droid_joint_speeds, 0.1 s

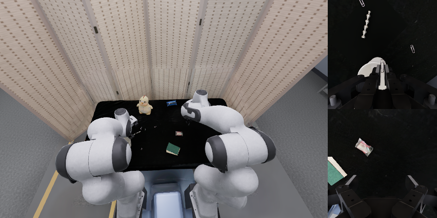R joints -35 -5 40 -138 5 134 -76, 479 -213 210, 0 0 -100, 53 -85 0, 85. L joints 14 -9 -7 -158 0 149 3, 385 296 135, 0 2 -100, -67 -75 -1, 7. Camera -120 33 1109, 63 -1 -78, -1 -100 1

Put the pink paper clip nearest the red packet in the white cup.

[0.00, 0.00, 0.00, 0.00, 0.00, 0.00, 0.00, 0.00, 0.07, 0.08, 0.05, -0.05, 0.02, 0.12, 0.03, 1.00]
